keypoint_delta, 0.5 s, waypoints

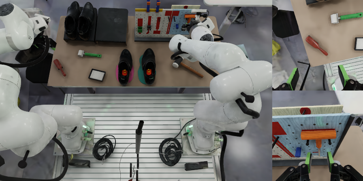R 339 967 849, 1 59 81, 100 0 -1, 33. L -495 914 643, 3 98 17, 99 0 -17, 81. Camera 1175, 0 92 39, 100 0 0

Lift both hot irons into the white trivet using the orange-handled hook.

R500505532506501500495501500 L500500500500500500500500500
